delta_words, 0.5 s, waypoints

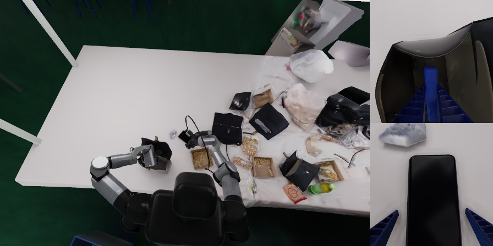R 52 1321 523, -47 80 37, 62 0 78, 103. L -259 1235 333, -26 95 20, 44 -6 89, 18. Camera 1338, 1 89 46, 100 -1 0

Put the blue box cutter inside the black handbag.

R right 1 away 1 tipaway 0 L left 7 down 38 tipnear 1 cw 1 close 18
